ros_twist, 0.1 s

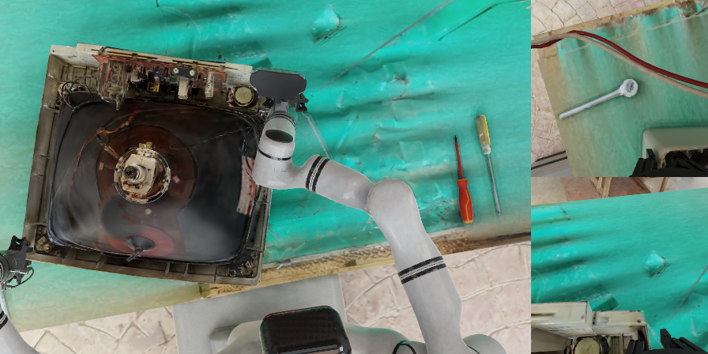R 507 -94 113, 46 -23 -85, -28 -95 11, 24. L 258 473 104, 8 -4 -100, 96 -27 9, 19. Camera 253 97 1449, 7 -9 -99, -15 -99 8

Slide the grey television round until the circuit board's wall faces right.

right_twist: {linear: {x: 0.004, y: -0.004, z: -0.012}, angular: {x: 0.02, y: 0.06, z: 0.02}}
right_gripper: {position: 0.017}
left_twist: {linear: {x: 0.037, y: 0.005, z: -0.007}, angular: {x: 0.07, y: 0.01, z: -0.09}}
left_gripper: {position: 0.017}
